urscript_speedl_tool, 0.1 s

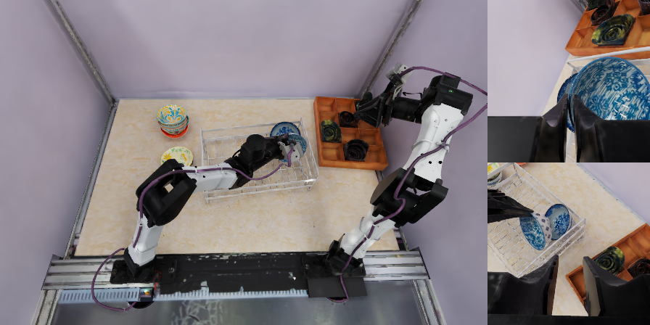R 357 587 530, -76 32 57, 61 2 79, 30. L 162 730 536, 79 6 61, 42 68 -60, 4. Camera 924, 2 86 51, 100 -2 0

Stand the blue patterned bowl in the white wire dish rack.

speedl(in_tool([0.000, 0.000, 0.000, 0.00, 0.00, 0.00]), a=5) # right
rq_move(171) # right
speedl(in_tool([-0.024, 0.015, 0.012, 0.00, 0.00, 0.00]), a=5) # left
rq_move(255) # left
